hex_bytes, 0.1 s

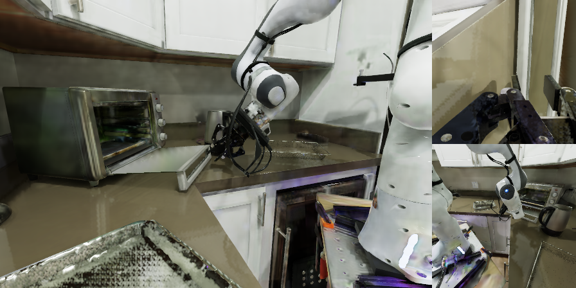R -6 202 699, -71 71 3, -70 -71 11, 32. Camera 264, 0 23 97, 100 -1 0

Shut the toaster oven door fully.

8087FD7FB80B8047F9A1A
